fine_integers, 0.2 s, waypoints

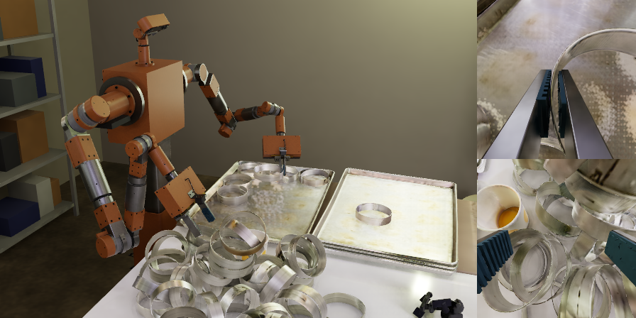R 394 -393 165, 58 1 -82, 0 -100 -1, 88. L 436 318 69, 26 -65 -71, -93 -38 1, 5. Camera 948 -1611 853, -32 88 -34, 94 34 0
39353,-39323,16503,-29875,48,-9455,8800,43626,31763,6945,21324,-14249,8675,541

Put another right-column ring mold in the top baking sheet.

39373,-39324,16521,-29865,20,-9436,8800,45022,31697,9596,21372,-14321,8831,0
